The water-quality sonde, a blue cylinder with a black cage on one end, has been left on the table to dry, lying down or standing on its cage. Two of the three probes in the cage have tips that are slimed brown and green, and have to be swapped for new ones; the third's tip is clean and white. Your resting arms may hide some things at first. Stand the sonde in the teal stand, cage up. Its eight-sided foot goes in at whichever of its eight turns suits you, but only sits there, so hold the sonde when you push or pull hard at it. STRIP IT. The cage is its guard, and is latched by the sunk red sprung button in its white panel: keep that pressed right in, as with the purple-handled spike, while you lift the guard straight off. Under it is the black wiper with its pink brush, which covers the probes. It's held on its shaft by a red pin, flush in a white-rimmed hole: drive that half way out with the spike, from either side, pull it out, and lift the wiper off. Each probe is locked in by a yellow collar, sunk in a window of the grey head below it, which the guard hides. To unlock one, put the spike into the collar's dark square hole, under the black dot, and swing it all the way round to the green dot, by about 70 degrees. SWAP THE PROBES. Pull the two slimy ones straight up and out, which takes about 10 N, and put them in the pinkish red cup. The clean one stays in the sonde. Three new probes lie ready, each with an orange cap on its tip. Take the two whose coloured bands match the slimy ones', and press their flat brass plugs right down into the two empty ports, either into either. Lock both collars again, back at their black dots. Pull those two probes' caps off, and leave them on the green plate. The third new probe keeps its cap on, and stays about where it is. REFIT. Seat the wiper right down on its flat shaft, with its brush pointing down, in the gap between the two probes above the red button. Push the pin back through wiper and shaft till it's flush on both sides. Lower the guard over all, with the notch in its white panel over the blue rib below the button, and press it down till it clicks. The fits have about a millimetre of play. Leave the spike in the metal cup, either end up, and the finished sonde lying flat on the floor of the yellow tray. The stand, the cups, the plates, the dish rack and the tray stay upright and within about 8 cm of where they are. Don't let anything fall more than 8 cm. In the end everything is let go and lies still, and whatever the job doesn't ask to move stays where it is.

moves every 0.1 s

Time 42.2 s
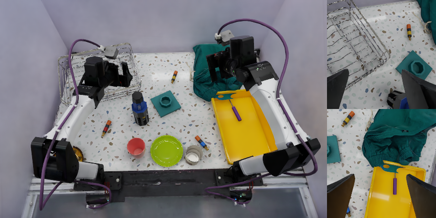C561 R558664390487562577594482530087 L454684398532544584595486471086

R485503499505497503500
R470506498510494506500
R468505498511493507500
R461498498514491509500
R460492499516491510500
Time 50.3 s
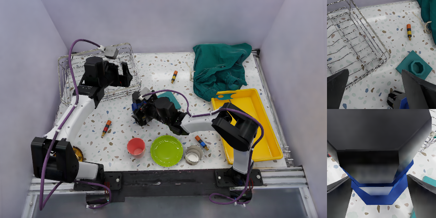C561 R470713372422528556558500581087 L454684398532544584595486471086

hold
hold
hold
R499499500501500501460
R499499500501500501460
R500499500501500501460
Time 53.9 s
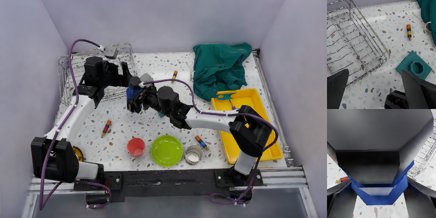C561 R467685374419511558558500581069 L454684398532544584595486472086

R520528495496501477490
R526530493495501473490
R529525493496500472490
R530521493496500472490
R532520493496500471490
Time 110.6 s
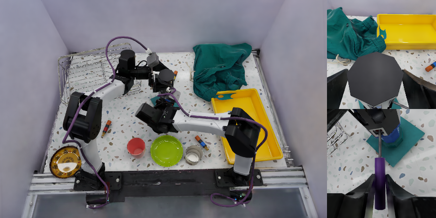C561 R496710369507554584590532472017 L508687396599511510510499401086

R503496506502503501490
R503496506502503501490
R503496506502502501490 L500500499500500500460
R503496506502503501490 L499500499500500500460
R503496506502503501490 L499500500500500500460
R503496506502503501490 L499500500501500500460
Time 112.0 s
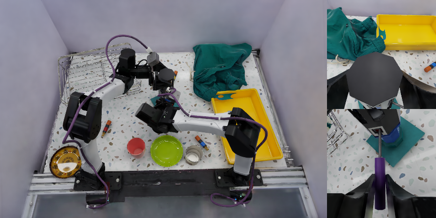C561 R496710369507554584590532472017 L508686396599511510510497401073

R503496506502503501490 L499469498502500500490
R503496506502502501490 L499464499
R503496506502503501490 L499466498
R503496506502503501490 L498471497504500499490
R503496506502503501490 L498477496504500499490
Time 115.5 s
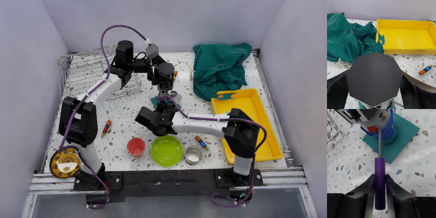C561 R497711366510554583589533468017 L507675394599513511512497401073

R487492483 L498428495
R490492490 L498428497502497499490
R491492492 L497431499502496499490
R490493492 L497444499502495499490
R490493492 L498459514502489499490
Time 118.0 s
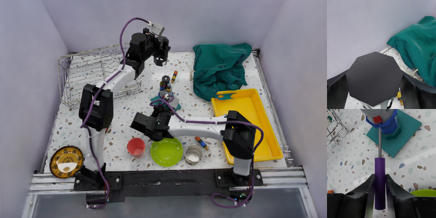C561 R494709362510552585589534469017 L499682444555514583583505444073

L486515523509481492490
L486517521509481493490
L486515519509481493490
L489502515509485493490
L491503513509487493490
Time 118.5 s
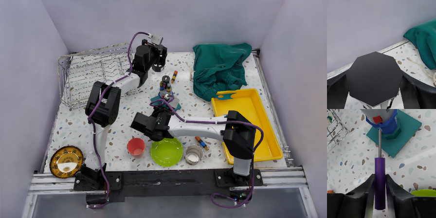C561 R494709362510552585589534469017 L494699449540514591591506459073

L492503512508488493490
L494506511508489493490
L495506509507490494490
L498504506506493495490
L499497504506495495490
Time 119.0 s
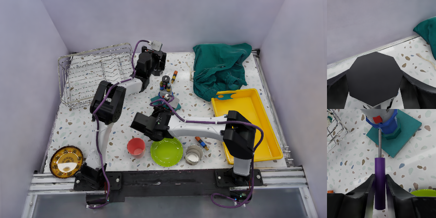C561 R494709362510552585589534469017 L492710451533514593594506466073

L500491504506497495490
L501489503506497495490
L501490503505497495490
L501492503505497495490
L501493503504498495490
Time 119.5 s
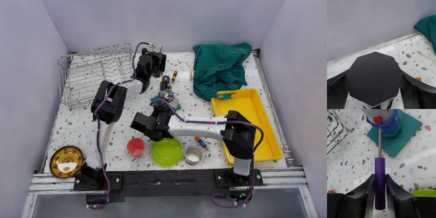C561 R494709362510552585589534469017 L492713451533514593594506466073

L501493503505498495490
L501495502504498496490
L500495502504497496490
L500494502503497497490
L500494502503497497490
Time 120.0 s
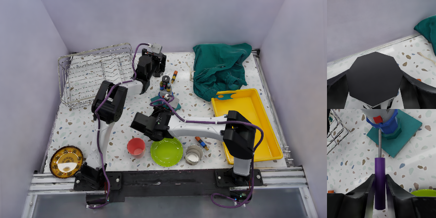C561 R494709362510552585589534469017 L492713451533512594594505466073

L500494502502497497490
L500494502502497497490
L500494502502497497490
L501494502502498497490
L501494502502499497490
L501494502502499498490
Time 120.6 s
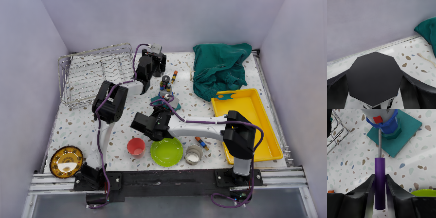C561 R494709362510552585589534469017 L493713451532511594594504467073

L500494501
L500494501
L500494501
L500495501
L500495501
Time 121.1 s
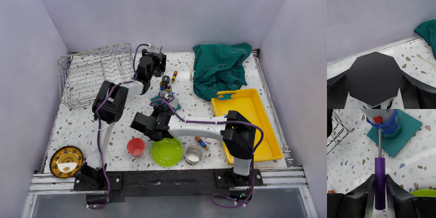C561 R494709362510552585589534469017 L493712451532510594595503468073

L500496501
L500497501
L500497501
L500497501
L500497501
L500497501
L500497501
L500497501
L500498501
L500497501
L500497501
L500498501501500500514
L500498501501500500514
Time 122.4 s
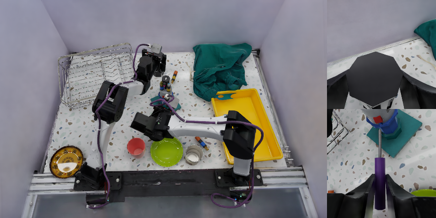C561 R494709362510552585589534469017 L493712451532510594595503468078

L500498501501500500513
hold
L499503499
L499504499
L499504499
R505500486497499497490 L496498489
R510499472494498493490 L492492480498500501500
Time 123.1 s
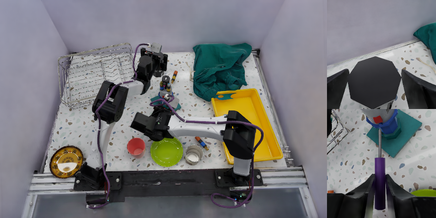C561 R494709362510552585589534469017 L493710451532508595595503468085

R513498461492498491490 L490487472498500502500
R513498465487495489490 L491477468498503504500
R514498476482492487490 L494468469499505505500
R518498489479491486490 L497473472497509510500
R519497494477488485490 L500486474494512515500
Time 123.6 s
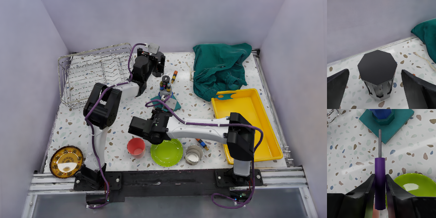C561 R495707353510562578594520472017 L490702443533511594594507466085

R523496499477487485490 L503497477491516519500
R525495499476485486490 L503505479489519522500
R525492498476482488490 L504501481489521522500
R525490497476480490490 L505489485492522521500
R525488497476478492490 L502479486494522519460
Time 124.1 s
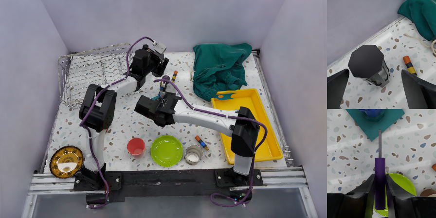C561 R502704358509578562599502483017 L493702438547529583581522446081

R524488498477477494490 L500476486495523518460
R523489498478475496490 L500477484495524516460
R522489498479473498490 L501481483494525516468
R521488497480472500490 L500483481494526514472
R520486498482471503490 L501487479493527514484
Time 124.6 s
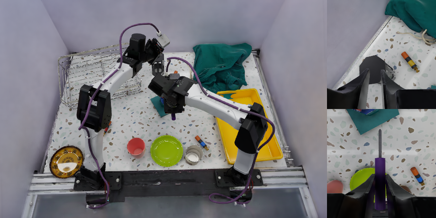C561 R511701363500590544600496507017 L495689437561538570560535428016

R519485498485470505490 L500496477492527512500
R519485498487469507490 L500507475490528512500
R517484498489468509490 L498518472488528512500
R516484499491468511490 L497522470487528512500
R515484500494468512490 L495520463488528512500
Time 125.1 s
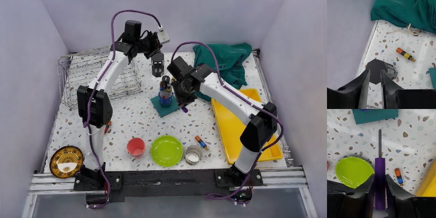C561 R520697367484594529594505535017 L496681433573547550533541415016

R514484500496468513490 L494516458489528511500
R513483500500468515490 L492515451490528510500
R512484501502469516490 L492515448491529508500
R512485501504469516490 L490519444491529505500
R511488501506470516490 L489520441491530503500
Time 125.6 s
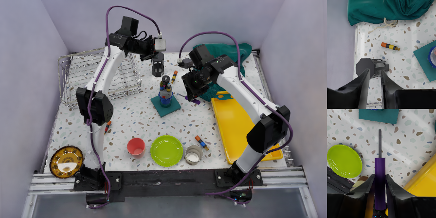C561 R529691372464590523578516560017 L494681422578556527502542409016

R509491501508470516490 L487519437491529499500
R507491502509471517490 L487515433491529496500
R506489503512472518490 L488510433491525493500
R505487504514472519490 L490498437493522491500
R505487503517473518490 L501494446493515491500
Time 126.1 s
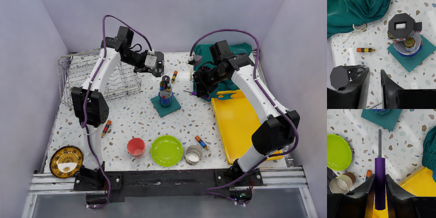C561 R536689376448583521560518578017 L490689407582557504478537410016

R504486504518474518490 L510493455493509493500
R503486505520476518490 L510495465492505495500
R503486506521477518490 L507496473492504496500
R500488508521481517490 L506495479493503496500
R497488510521484515490 L504496480492502496500
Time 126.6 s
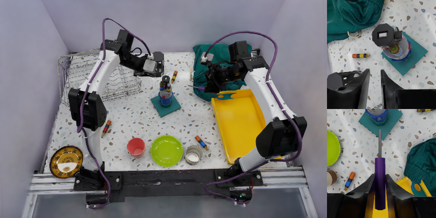C561 R543685381432569525540506591017 L491688400583556499473538411016

R483491511516489513490 L503496481492502496500
R473494511511492511490 L503497481492502496500
R468496510507494510490 L503496480492502496500
R468498506503495509490 L503497482492502497500
R470501502500496508490 L502496485494502497500
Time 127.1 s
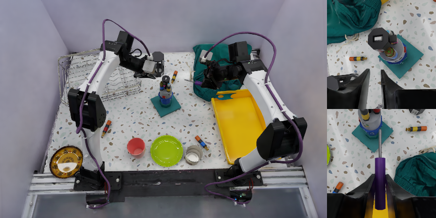C561 R539684386428562531535495593017 L492688398584554496473536411016

R474504499497496506490 L502497490496501498500
R477507497496496505490 L501499494
R479509496495496504490 L500501498
R481507496496496504490
R481505496496496504490 L499502502
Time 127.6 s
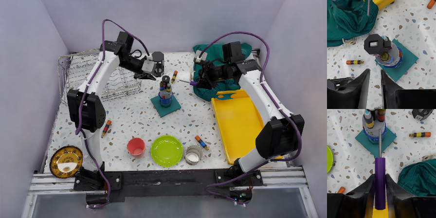C561 R534684386426561528533497594017 L493686395586551493473533410016

R482504497497496504490 L499502502
R484503497497497504490 L499502502
R487501498498497504490 L499502502
R489499499499498505490 L499502502
R490499499499498505490 L499502502
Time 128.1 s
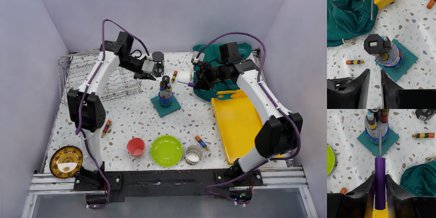C561 R532685385426561527533498595017 L493686395586551493473533410016

R490499499499498505490 L499502502
R490500498498497504490 L499502502
R490500497498497504490 L499502502
R491501496498497504490 L499502502
R494499496499498503490 L499501502
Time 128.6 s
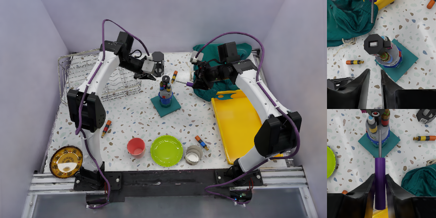C561 R530685386424560526532499595017 L493686395586551493473533410016

R497499497 L500501502
R499501497 L500501502
R500502497 L500501501
R500502497 L500501502
R501502498 L500501502
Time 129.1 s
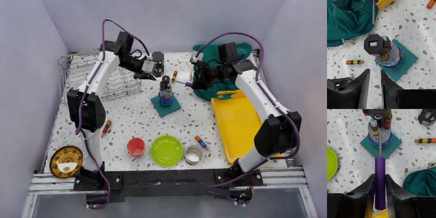C561 R529685385423559525531501595017 L493686395586551493473533410016

L500501502
L500501502
L500501502
L500501502
hold
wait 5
